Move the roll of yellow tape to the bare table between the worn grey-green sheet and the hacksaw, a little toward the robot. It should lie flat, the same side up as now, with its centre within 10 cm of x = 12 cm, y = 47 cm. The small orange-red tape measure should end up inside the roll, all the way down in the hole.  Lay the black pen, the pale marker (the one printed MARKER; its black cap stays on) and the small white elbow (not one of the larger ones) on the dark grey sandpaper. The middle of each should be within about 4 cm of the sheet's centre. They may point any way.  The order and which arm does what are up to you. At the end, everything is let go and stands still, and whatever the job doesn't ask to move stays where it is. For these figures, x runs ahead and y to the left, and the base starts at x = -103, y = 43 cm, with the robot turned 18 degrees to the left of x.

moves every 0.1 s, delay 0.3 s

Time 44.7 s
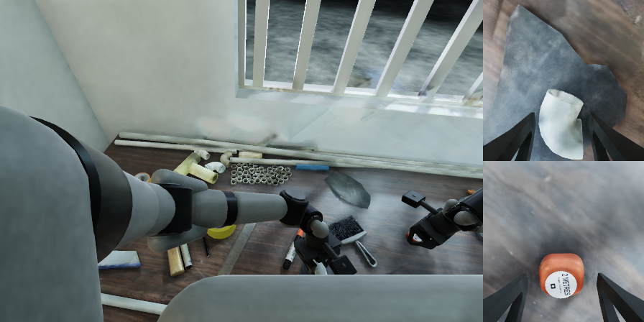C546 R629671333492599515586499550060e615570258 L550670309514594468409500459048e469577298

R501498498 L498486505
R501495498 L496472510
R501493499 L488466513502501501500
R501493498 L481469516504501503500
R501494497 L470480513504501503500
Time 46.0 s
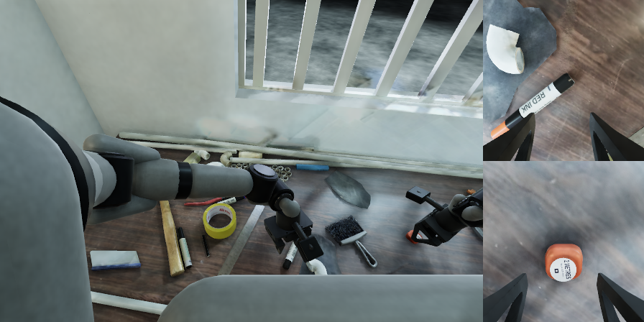C546 R629665332491598515586500551060e618565257 L527655318508597477407499463048e450561300

R502494498 L463495508505502501500
R502493498 L463495508505502501500
R501493498 L463495507504502501500
R502494498 L463496508504502501500
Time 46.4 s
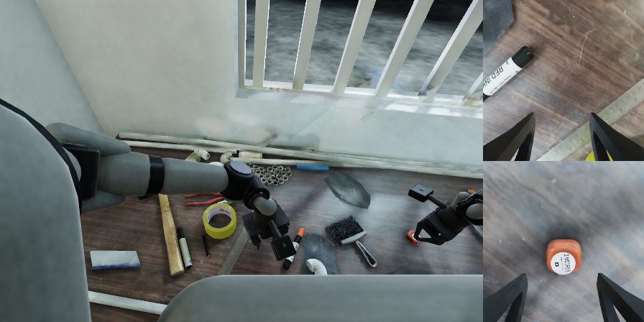C546 R629662332491598515586500551060e619562257 L513654321505598482406499465048e442555297

R502494498 L463496508505502501500
R502494498 L463495507505501501500
R501494498 L464495506504501501500
R501494498 L463495508505502501500
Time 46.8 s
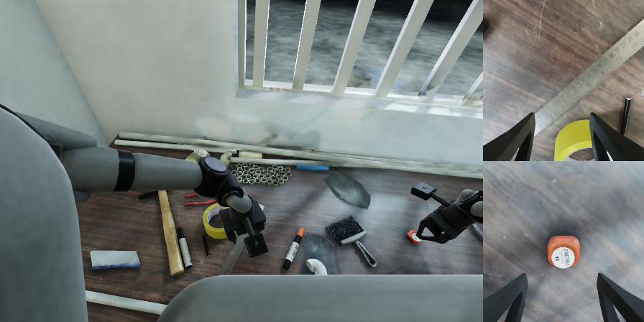C546 R629660332491598515586500551060e620559256 L498653324503599488406499467048e435548293

R501494498 L464496507505502501500
R502496499 L478497504
R502496499 L482498503502501501500
R500497499 L482499504502502500500
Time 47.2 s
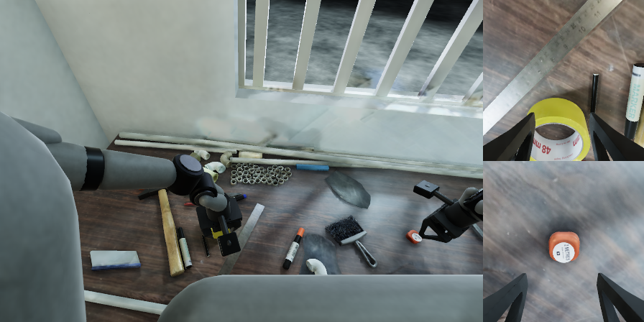C546 R629657331491599515586500551060e621557256 L483652327501600495405499469048e429543289

R500496499 L479500504502502500500
R500498500 L483500503
R501498500 L493504501
R500498500 L498508500
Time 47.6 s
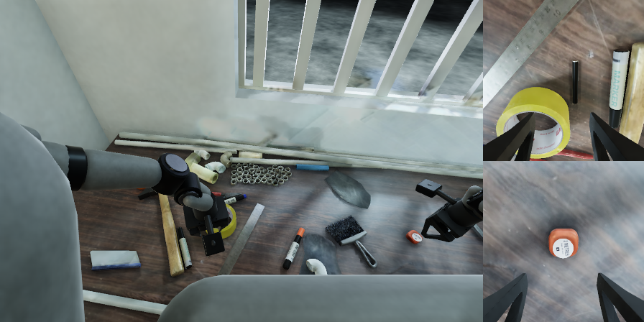C546 R630655331491599514586500550060e621555256 L476652328500600498404499471048e427541287

L499510500
R500498500 L503510498
L504508499
L502507500
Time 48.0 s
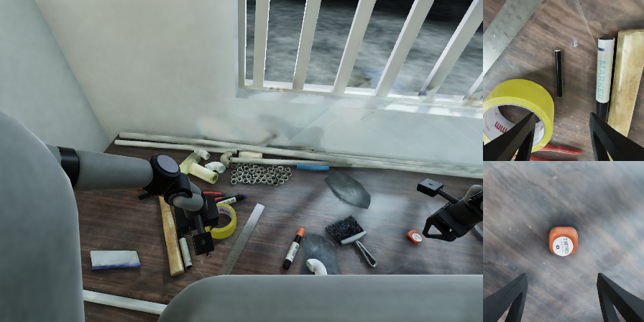C546 R630655330492599514586500550060e621554256 L470654329498600499405498470048e426541286

R500499500 L502507499
L502507499
L503504500
L504501500
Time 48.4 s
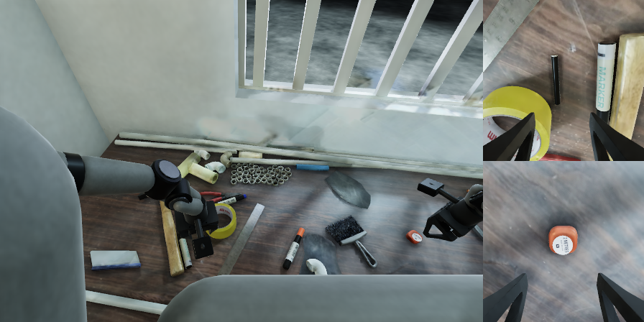C546 R630654330492599514586500550060e621553256 L470657328498600499404498470048e427543286

L504499501
L504499501
L504499501
L504499501
